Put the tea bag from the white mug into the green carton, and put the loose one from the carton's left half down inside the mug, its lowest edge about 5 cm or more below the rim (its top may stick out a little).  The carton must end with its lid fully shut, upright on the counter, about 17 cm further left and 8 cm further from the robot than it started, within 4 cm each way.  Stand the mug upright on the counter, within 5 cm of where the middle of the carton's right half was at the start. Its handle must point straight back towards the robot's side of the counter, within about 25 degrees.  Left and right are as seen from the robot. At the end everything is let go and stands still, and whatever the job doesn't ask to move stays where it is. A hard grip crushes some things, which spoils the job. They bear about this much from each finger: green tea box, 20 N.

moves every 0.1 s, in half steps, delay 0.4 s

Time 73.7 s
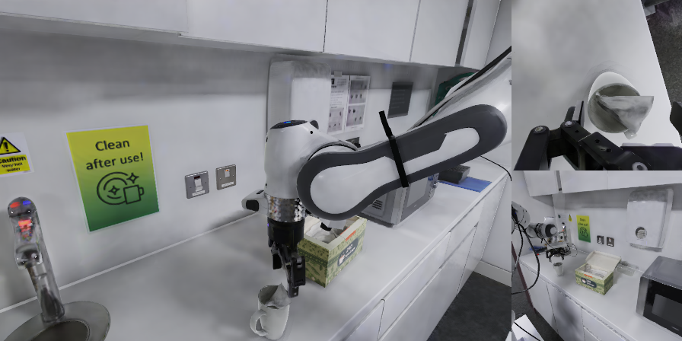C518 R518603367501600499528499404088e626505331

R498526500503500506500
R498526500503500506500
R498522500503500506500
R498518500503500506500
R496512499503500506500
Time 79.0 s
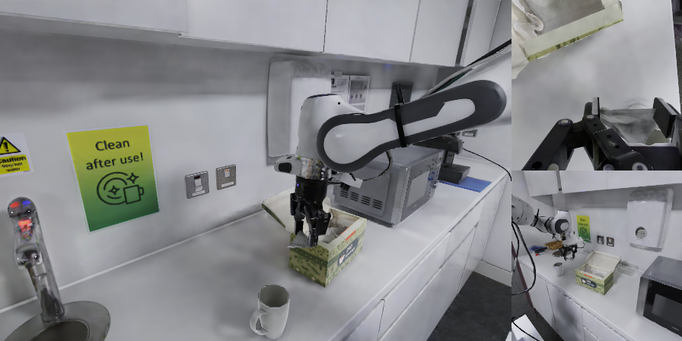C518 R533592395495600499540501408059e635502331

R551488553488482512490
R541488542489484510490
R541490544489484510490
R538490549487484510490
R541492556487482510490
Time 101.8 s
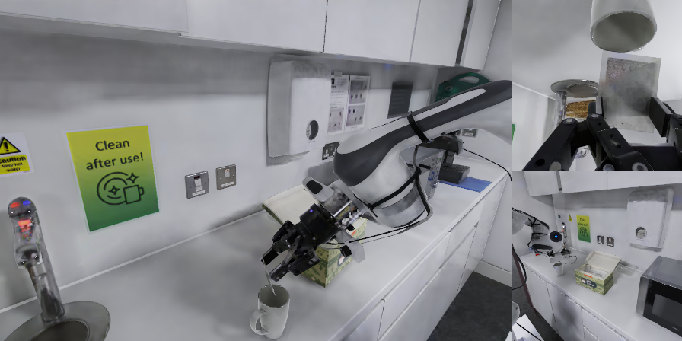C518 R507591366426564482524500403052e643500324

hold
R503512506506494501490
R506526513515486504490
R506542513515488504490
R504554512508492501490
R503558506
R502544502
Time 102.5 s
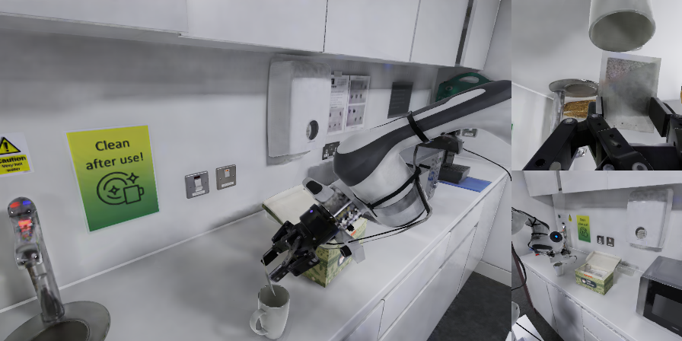C518 R507592365426564481526501404052e643500324

R502536502
R502528502
R502524502
R502526502
R502526502
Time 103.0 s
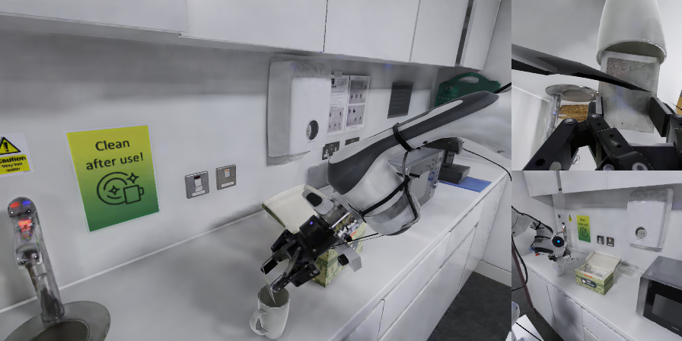C518 R508599367426564480530506405052e639501326

R502528502
R502526502
R502520502
R502514502
R500508502502500500516
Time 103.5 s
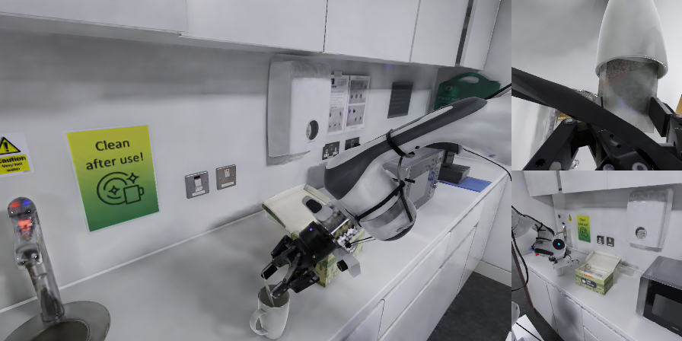C518 R508603367426564480531506405052e637501326

R500506502502500500516
R500504502502502500516
R500504502502502500507
R500504502
hold
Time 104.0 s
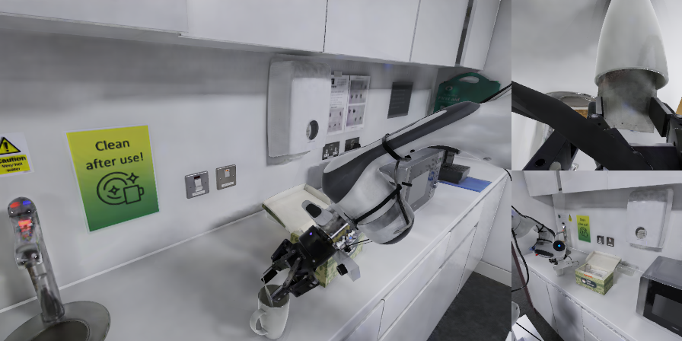C518 R508605367426564480531506405056e636502327

hold
hold
hold
hold
hold
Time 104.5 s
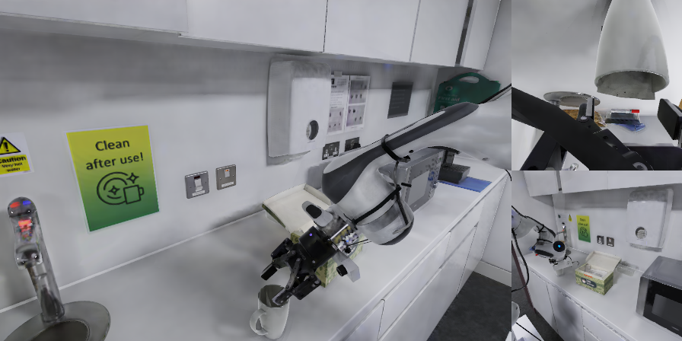C518 R508606367426564480531506405068e635502327

hold
hold
hold
hold
hold
R521462507499498496500
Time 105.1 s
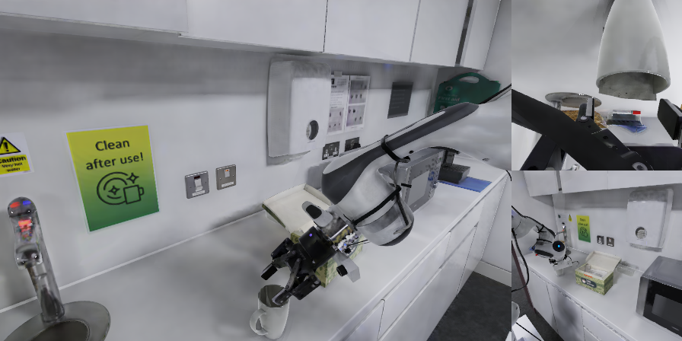C518 R508606367426564481530507405068e635502327

R539424516501494494500
R559422537503492491500
R574430555503492491500
R587454563500490490500
R578482542498490490500
R578494542496490488500
R578498542498488486500
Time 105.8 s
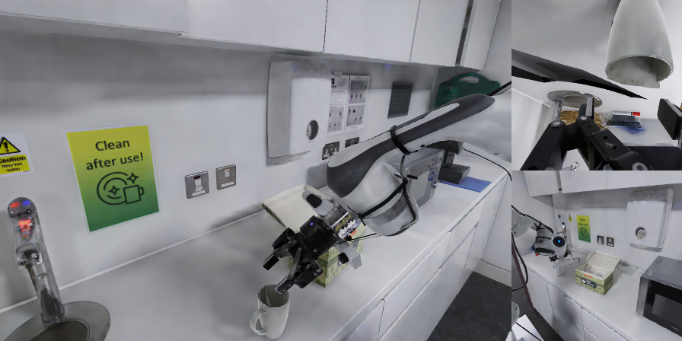C518 R509601370428567482532509406068e638501326

R583498552497486484500
R571494541498490488500
R570488548498490488500
R571488550498488488500
R576488559500486486500
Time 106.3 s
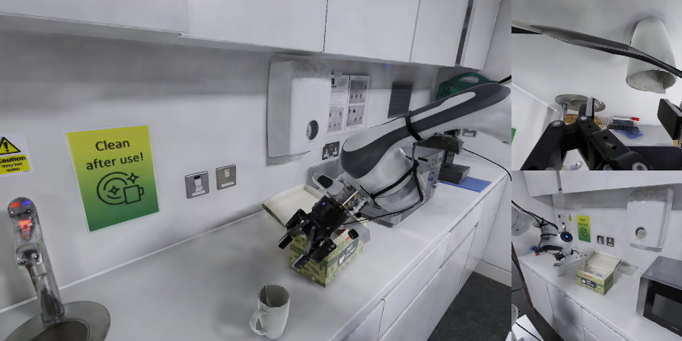C518 R519595382431570482536512407068e645500326

R566488548498488488500
R567490552500488486500
R570494556500486486500
R575496565501486484500
R565500554500488486500
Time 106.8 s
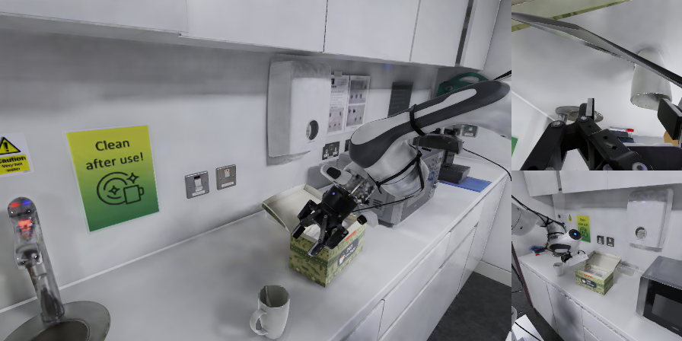C518 R531595394436574481541512410068e647500328

R566504560500488486500
R569506562501486484500
R576506571501484482500
R566506558499486484500
R569506562499486484500
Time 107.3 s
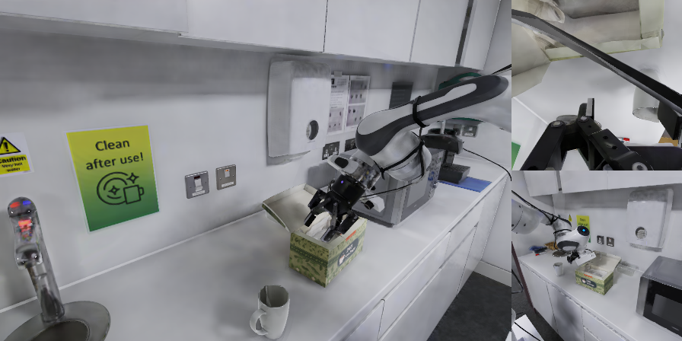C518 R540593404440578480546513412068e647500329

R571508564499486484500
R578508571501486482500
R570508558499488484500
R573508561499488484500
R575510563499488482500
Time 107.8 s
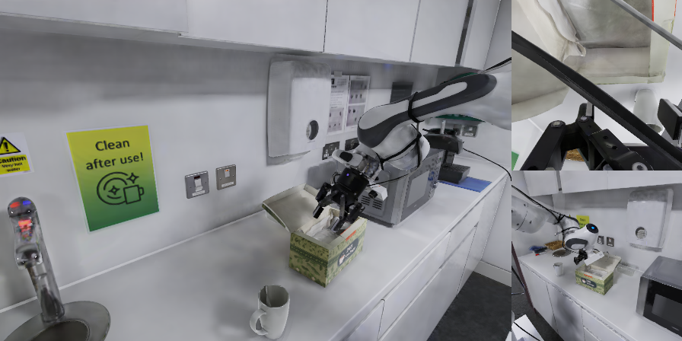C518 R549593415446582480552513415068e645501333

R582510572501486480500
R572508559499488482500
R574508561499488482500
R577510563499488482500
R586510571501486480500
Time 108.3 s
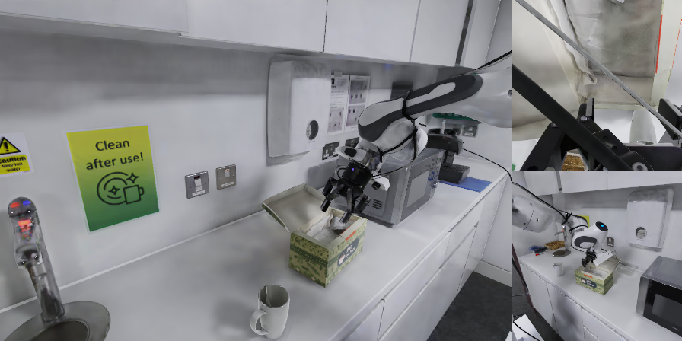C518 R559593427451585480557514419068e642502338

R576508559499490482500
R578508560499490482500
R581508562499488482500
R585508565499488480500
R578506557497490482500
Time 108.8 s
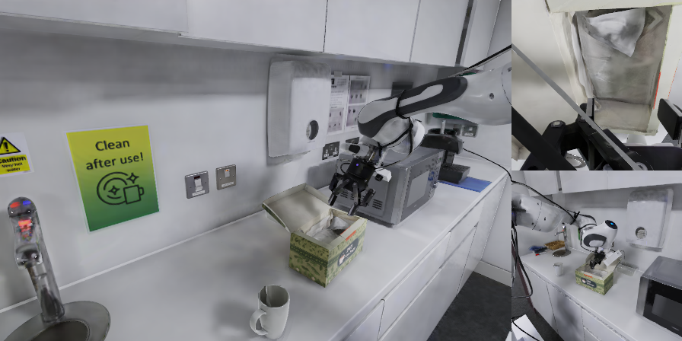C518 R568594439457588481562514423068e639504343

R573506551497490482500
R566506544495492483500
R563504539496492485500
R560504533496494485500
R557504527496494485500
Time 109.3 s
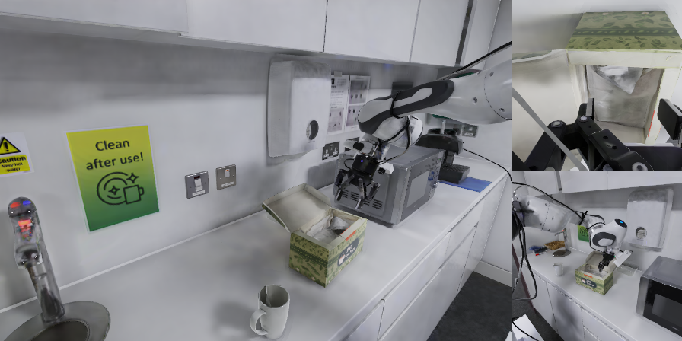C518 R577595450463591483566513426068e635507350

R554502520494496487500
R549502516494496487500
R549502515494496487500
R549502513494496487500
R551502512494496487500
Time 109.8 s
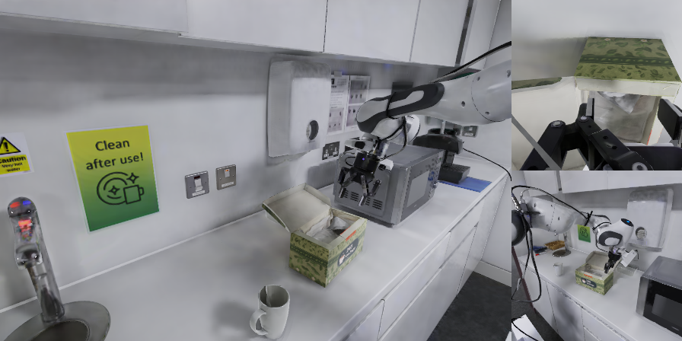C518 R582596458467593483569512429068e633510355

R548500507494498489500
R545500503494498489500
R540500498492498489500
R538500496492498489500
R538500494492498489500
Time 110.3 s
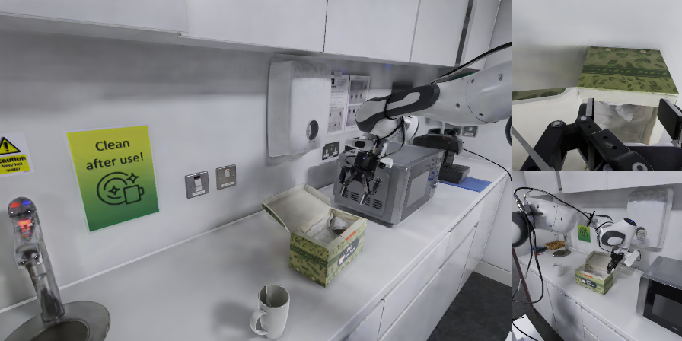C518 R584596461468593484571512430068e632511357

R538500494493500491500
R532500497493500493500
R520500499495502495500
R510500498
hold
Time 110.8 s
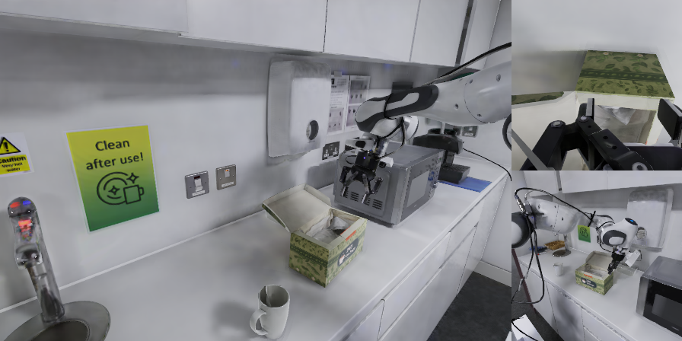C518 R586596462470594483572511431068e632512358

R495500497
R496500499
R496500499
R496500499
R495500497
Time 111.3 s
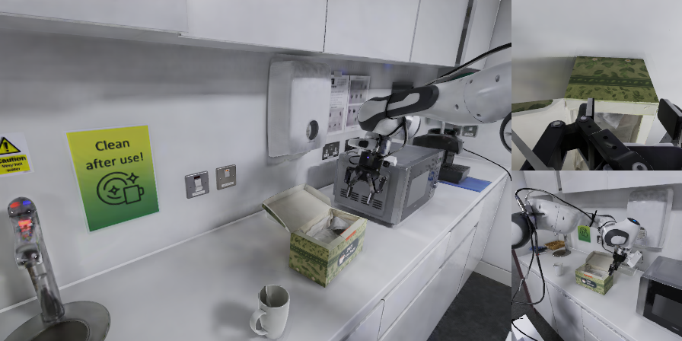C518 R590596461473594480572506431068e633512359

R496500499
hold
hold
hold
hold
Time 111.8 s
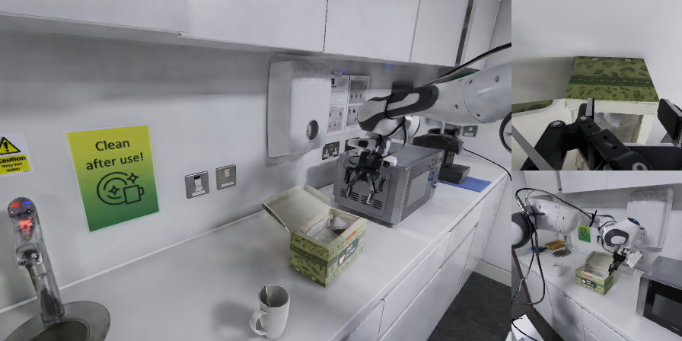C518 R590596461473594480571506430068e632512359

R500530498
R500560498
R499582496
R500600498
R497606496
R497600496505500505500
R486582488505500507500
R476562479504500510500
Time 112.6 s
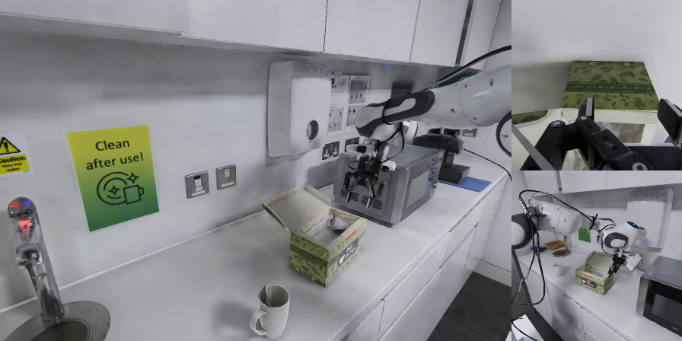C518 R590602461474594479571504430068e631513360

R467534459504510510500
R462516439504520510500
R461502421506532509500
R460492403506540509500
R458486389504544512500
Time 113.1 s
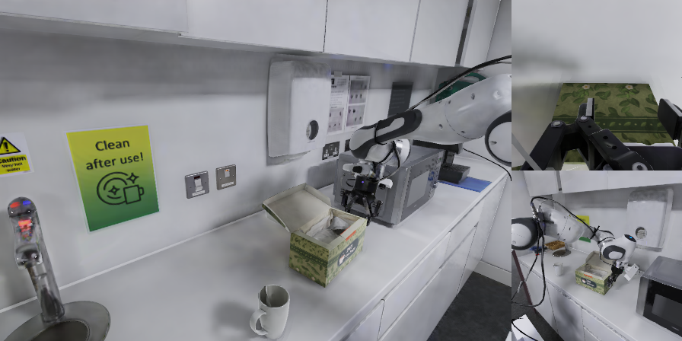C518 R590618459477595479571502429068e629515361

R455486382502546512500
R451488380502546510500
R449488383502548510500
R446490389501548508500
R447490393503546508500
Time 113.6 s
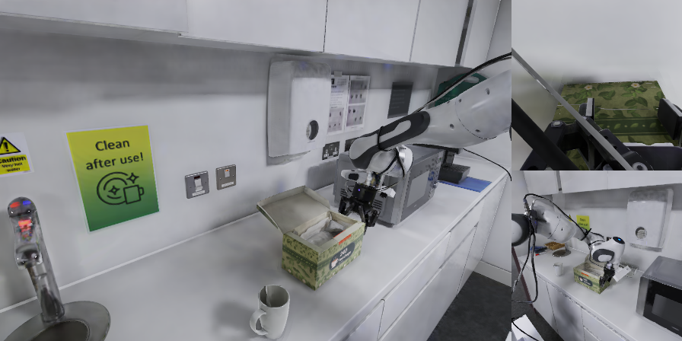C518 R584621451475596485559503419068e630511355

R444490400503546506500
R445492406503546506500
R440492412503544504500
R439492421503542504500
R441492432505538503500
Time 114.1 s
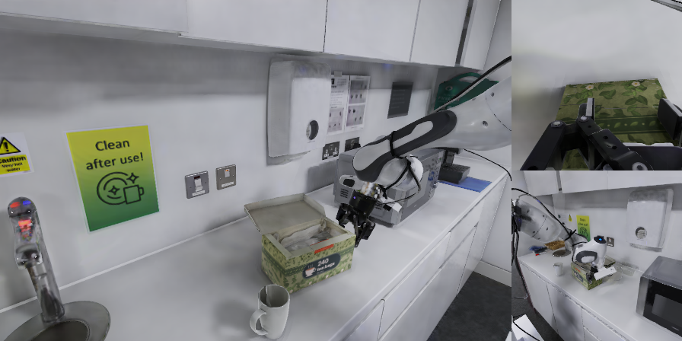C518 R573620435470595493534505406068e637504342

R447492444505534503500
R457494456505530503500
R475494470503520504500
R482494477503518504500
R485494482502516502500
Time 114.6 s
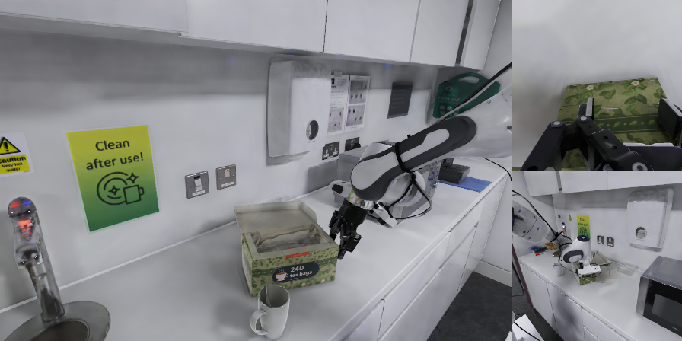C518 R559619421469595502507505400068e639502335

R485494482504514501500
R483496482504512501500
R483496482505510503500
R483498484505510503500
R486498486505510503500
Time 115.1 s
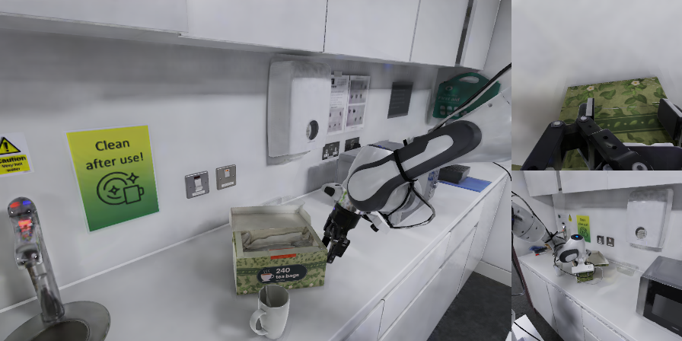C518 R552619416469595506495505400068e639502334

R486500486504510501500
R492500489504508501500
R497502492504506501500
R499502494
R501502496
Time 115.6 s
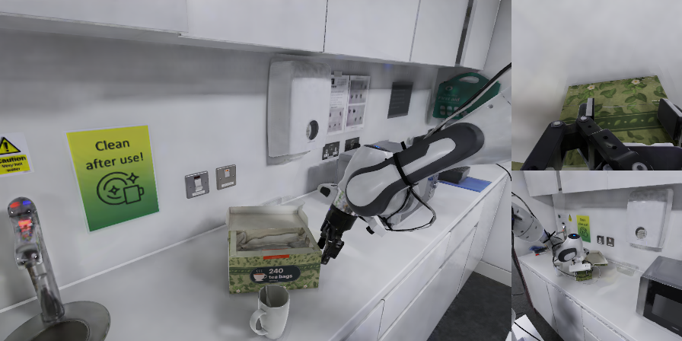C518 R549619414469595508490505401068e638502333

R501502496
R501502496
R501502496
R503500495
R503500495
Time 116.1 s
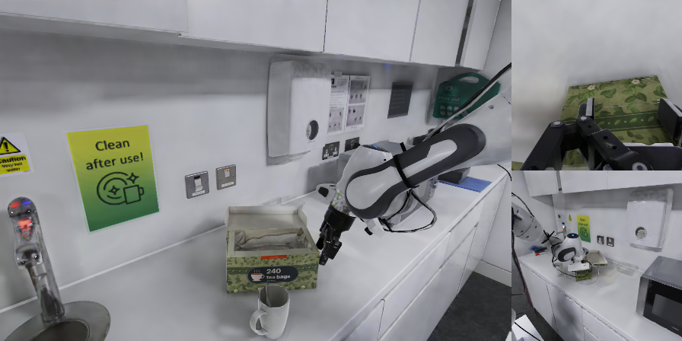C518 R548618414470595509487505401068e638502333

R503498495
R504496497
R504496497
R504496499
R504498499
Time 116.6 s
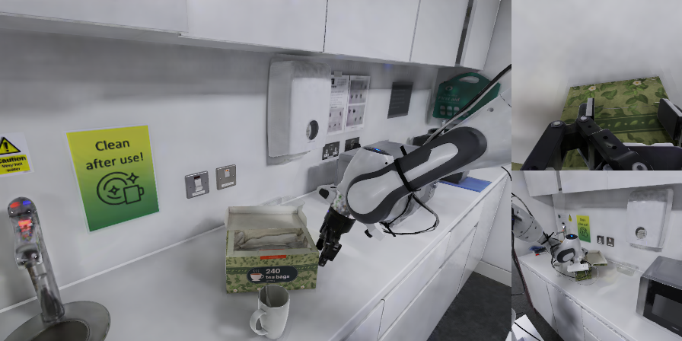C518 R547619413469594511486507401068e638502333

hold
hold
hold
hold
hold
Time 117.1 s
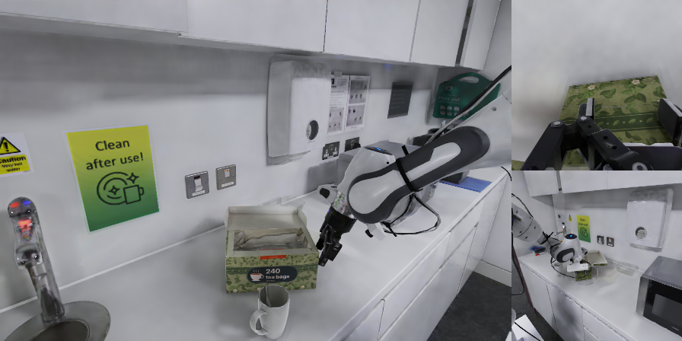C518 R547618413469594511486507401068e638502333

R513504528501496506488
R525508557500492512488
R526508565500490514492
R515510585504486524484
R497510596505480532483
R485510581506482527487
R478512593507478529480
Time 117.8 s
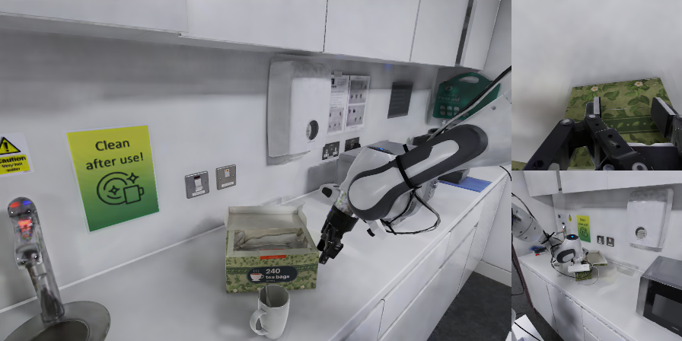C518 R550618415466594510487506401056e639502333

R473512597505476532484
R471510584504478528487
R473510595505478532486
R470508602506476536488
R469508586505478532493
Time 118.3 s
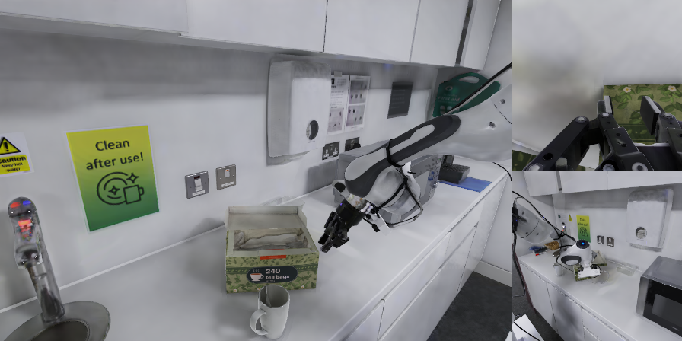C518 R553619427451587509495508400030e636503338

R463504597505480532489
R453498601507480531489
R430476596506484525489
R415460592505490519500
R423424565504494512500
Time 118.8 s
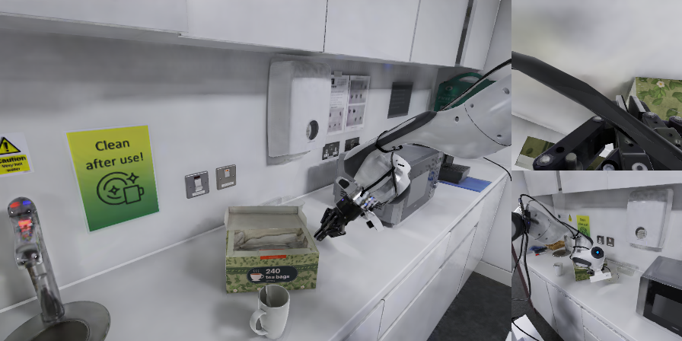C518 R551619439437577504505509401011e632507346

R439394538502496510500
R462374502499496506500
R479364471
R491370433
R496380401
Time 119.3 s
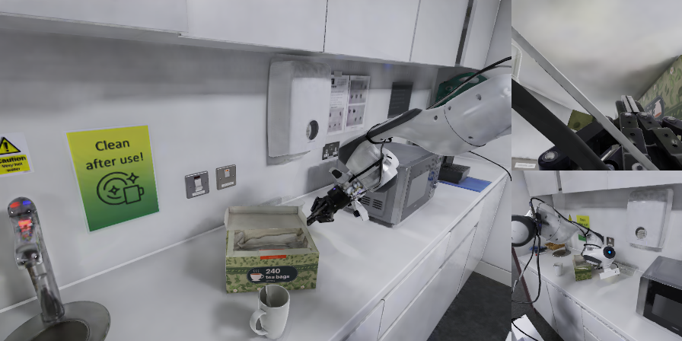C518 R543611453428569501511513402000e628511354

R502418382496500501500
R504448374496502499500
R504472386497504496500
R499498393494516489500
R494512398491526481500
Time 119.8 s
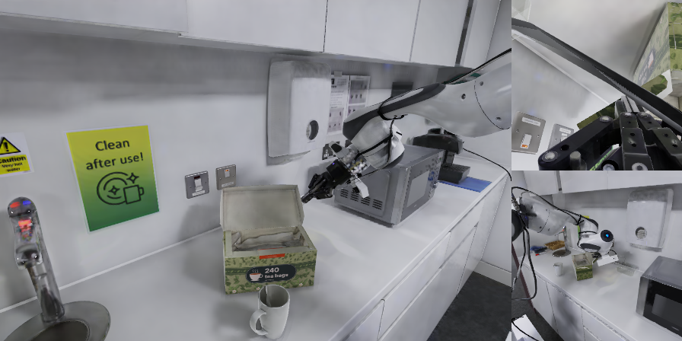C518 R540590449427568501512514402000e633507347

R486528399488534474500
R478534402485538472500
R472544413486538474500
R473546431488536476500
R481542454491528481500
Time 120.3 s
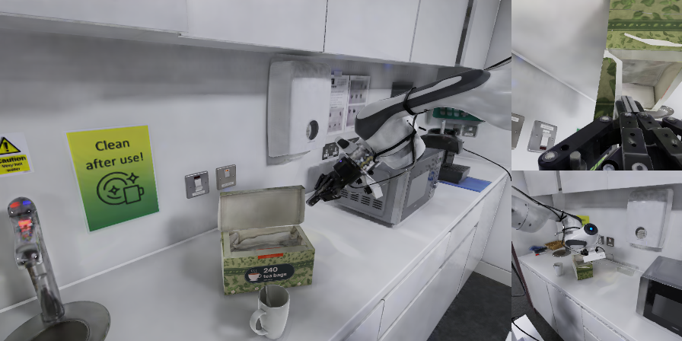C518 R541584429431573502505508400000e644501332

R483540470494520489500
R487536482497512494500
R486534488500508498500
R484532490500506498500
R483528493
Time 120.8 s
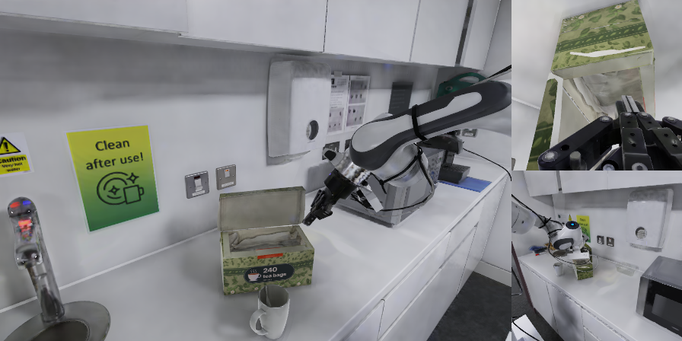C518 R536591414445583507487501401000e646500326

R483524497
R484526501
R484526503
R484530503
R484528503
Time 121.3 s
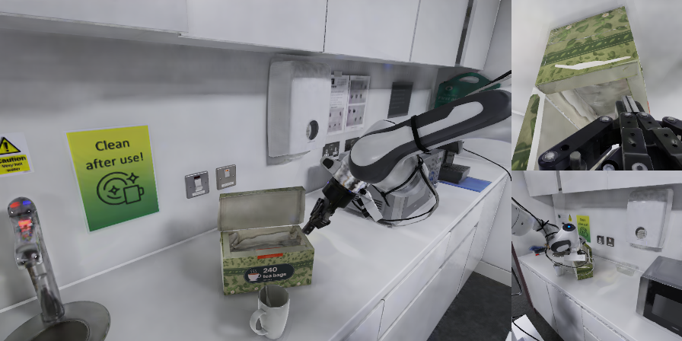C518 R535596409448585508483499402000e645500326

R485522504
R485516504
R485510504
R485508504
R485508504
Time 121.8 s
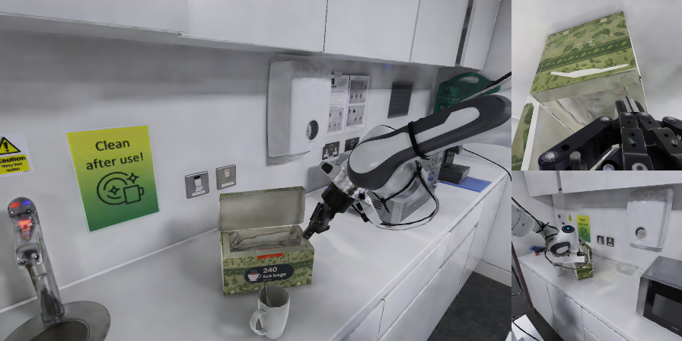C518 R535599409449585509482500402000e644500326

R488506504
R490504504
R493498505
R495496505
R497494505
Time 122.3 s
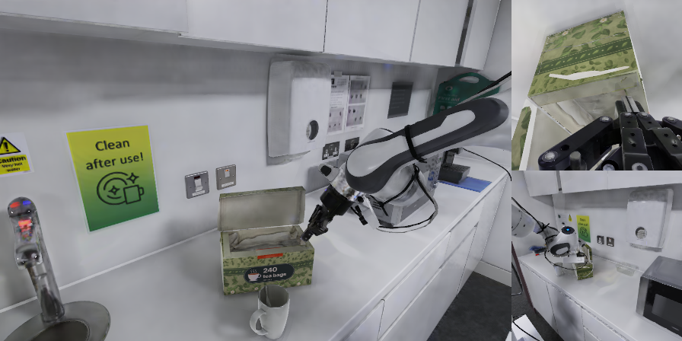C518 R534601409449585510481500402000e643500327

R498496502
hold
hold
hold
hold
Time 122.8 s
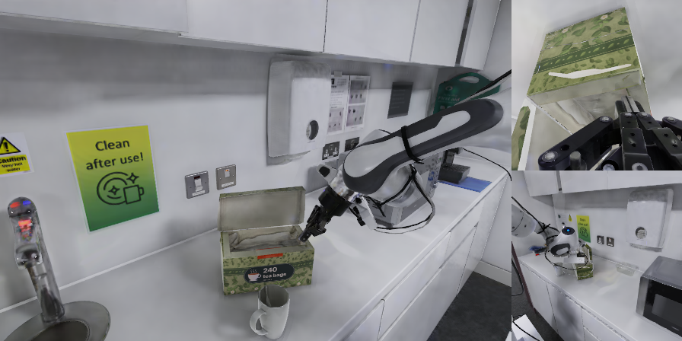C518 R533601409448585510481500402000e642500328

R528490510500496502500
R554476520503490506500
R571468525505486507500
R587458527506484509500
R595452521506482511500
R589456510506482509500
R569462524506480511500
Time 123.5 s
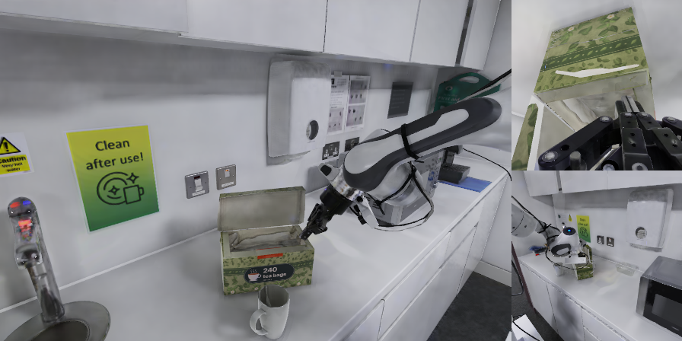C518 R534600411447584510483501401000e642500328

R547466539506480511500
R529474540504482510500
R511476557504482510500
R495480572504482510500
R488484579503482508500
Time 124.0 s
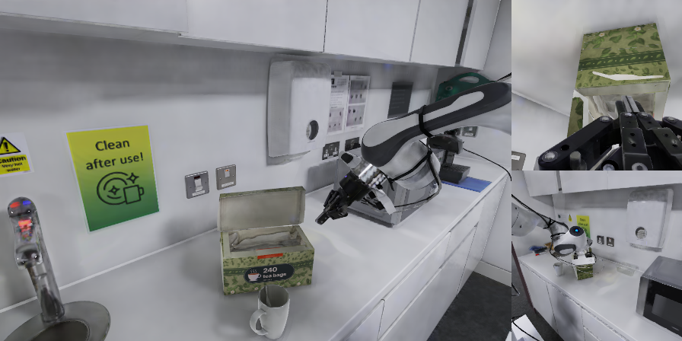C518 R547593420441580509492506400000e649500326

R486488589503482508500
R483490596505480507500
R484490594506482509500
R481488596506482509500
R477486597504480510500
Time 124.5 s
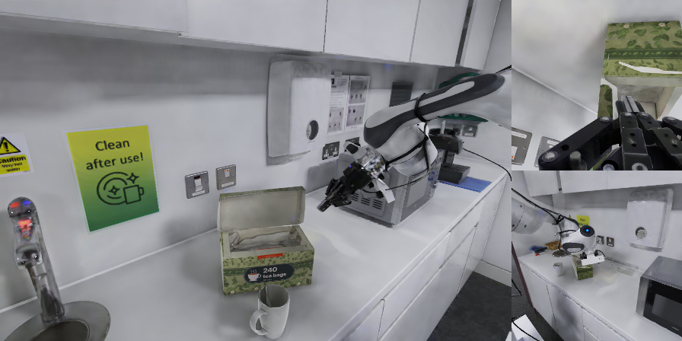C518 R550588430435576507502510401000e647500330

R478488580503484508500
R460490557501488504500
R448494531498492502500
R441494511498494500500
R443496501
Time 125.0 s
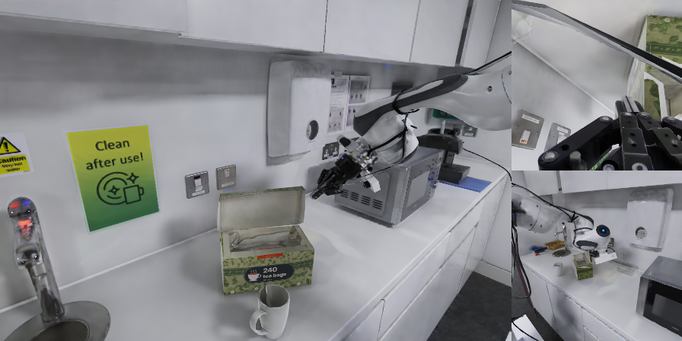C518 R546585447429571503513516402000e638504341

R451496498
R461496496
R469496499494502499500
R476498500494504499500
R478498499494504499500
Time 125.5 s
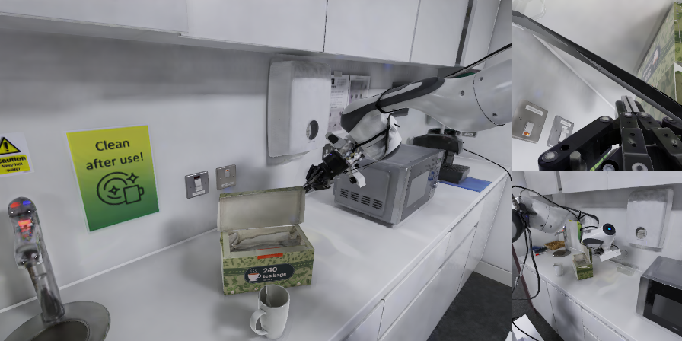C518 R538584453428570501518519403000e632507348

R477498498494504499500
R477498498496504499500
R482498499496504499500
R488500500496506499500
R492500501496506499500
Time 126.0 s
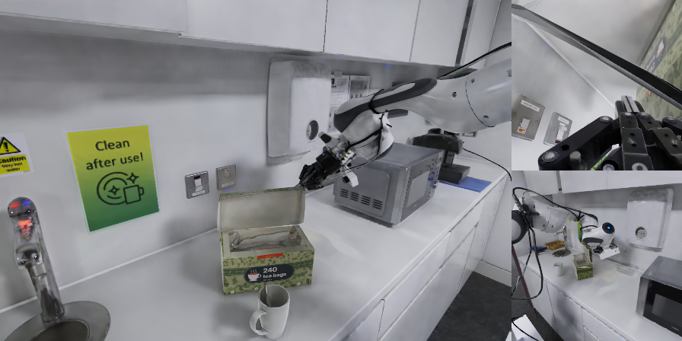C518 R533584452428569500519519404000e630508349

R496500503496506499500
R496500503496506499500
R496500503496506499500
R496500503498504498500
hold
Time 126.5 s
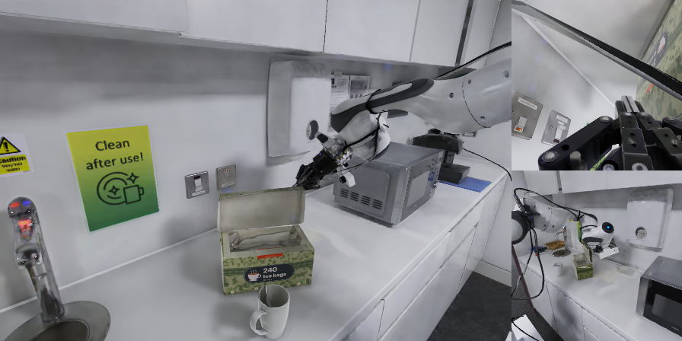C518 R530584452428569499519518404000e629509350

hold
hold
hold
hold
hold
